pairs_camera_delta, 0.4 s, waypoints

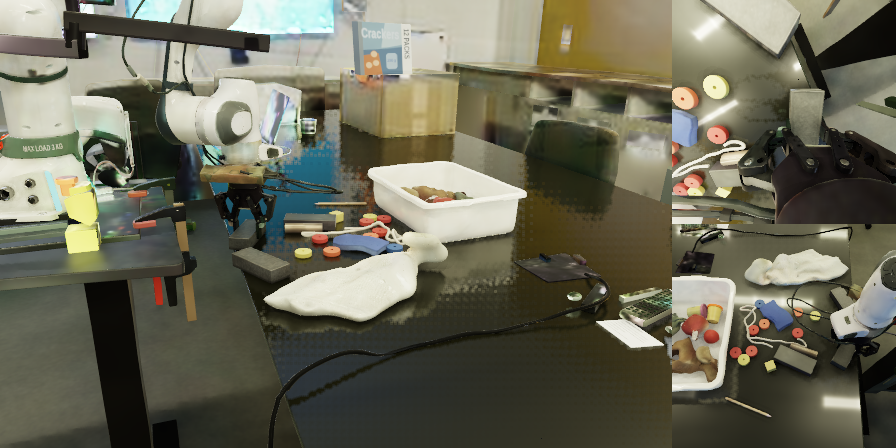R -203 21 1267, 0 94 34, -99 -5 16, 50. Camera 463, 0 -94 -33

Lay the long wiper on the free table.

position x=-2 y=-71 z=-8 rotation rx=-1.6 ry=+0.4 rz=+1.0 grip=-39
